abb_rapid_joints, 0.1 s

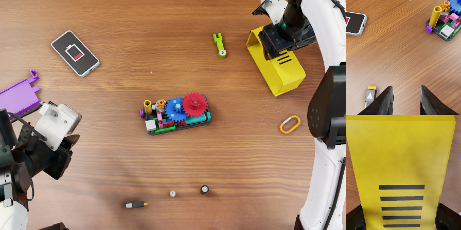R joints 2 133 119 -77 0 -22, 445 -235 86, -3 0 -100, 39 -92 -1, 61. L joints 16 48 36 -47 29 43, 226 230 151, 56 -34 -75, -56 -83 -5, 23. Camera 19 35 906, 31 -2 -95, -1 -100 1
T_ROB_R: MoveAbsJ [2.2,133.2,119.4,-77.4,0.5,-21.9], vmax, fine, tool0;
T_ROB_R: g_MoveTo 60.6;
T_ROB_L: MoveAbsJ [15.7,48.1,35.9,-46.8,29.0,43.5], vmax, fine, tool0;
T_ROB_L: g_MoveTo 23.2;

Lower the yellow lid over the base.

T_ROB_R: MoveAbsJ [3.1,131.0,125.6,-81.8,-1.3,-16.4], vmax, fine, tool0;
T_ROB_R: g_MoveTo 19.5;
T_ROB_L: MoveAbsJ [10.1,44.3,33.7,-42.8,25.1,44.1], vmax, fine, tool0;
T_ROB_L: g_MoveTo 29.3;
